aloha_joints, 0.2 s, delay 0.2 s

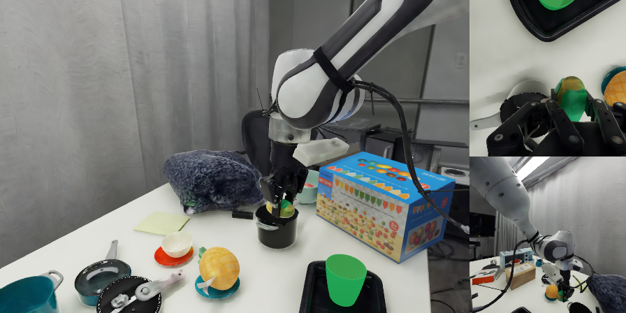R joints -12 21 0 -116 4 139 5, 596 -114 148, 3 5 -100, 32 95 5, 39. Camera 369 444 479, 51 -80 -32, -85 -53 -2
[-0.212, 0.364, 0.008, -2.029, 0.067, 2.430, 0.081, 0.44]

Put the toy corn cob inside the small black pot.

[-0.266, 0.687, -0.064, -1.477, 0.107, 1.985, 0.246, 0.00]
